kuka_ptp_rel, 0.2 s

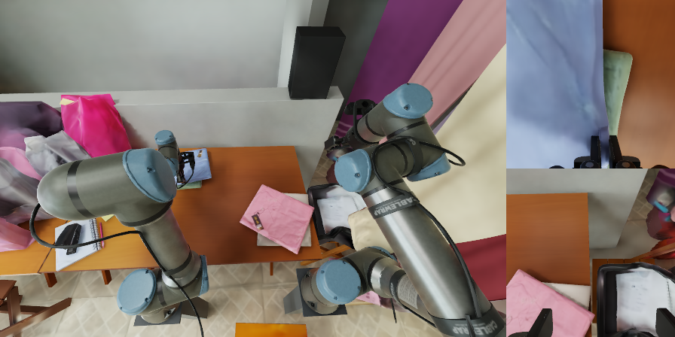R joints -73 -55 -112 -79 84 16, 371 -364 409, 43 0 -90, -1 -100 -1, 88. L joints -76 -105 -118 -46 92 91, 517 301 54, 0 0 -100, -97 -23 0, 10. Camera -101 -34 919, 62 -3 -78, -4 -100 0

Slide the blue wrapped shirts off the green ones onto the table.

L: PTP_REL {A1 0.00, A2 0.93, A3 0.60, A4 -1.54, A5 0.00, A6 -0.01}
L: GRIP(0.5)
